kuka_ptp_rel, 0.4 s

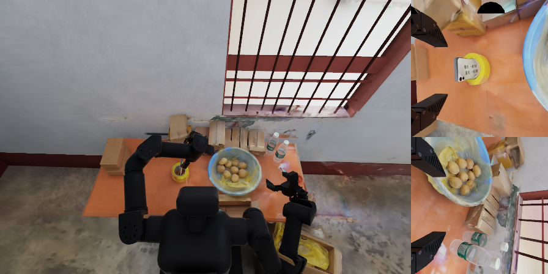R joints 27 -21 -49 -134 -10 52 63, 374 -433 175, 74 35 -58, 41 -91 -3, 108. L joints -110 11 -118 -96 9 74 -90, 460 107 210, 4 44 -90, -99 12 2, 97. Camera -191 -43 1388, 57 1 -82, 1 -100 -1

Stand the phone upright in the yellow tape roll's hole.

L: PTP_REL {A1 -0.37, A2 -0.17, A3 -0.16, A4 0.03, A5 0.92, A6 -0.02, A7 0.73}
L: GRIP(96.9)
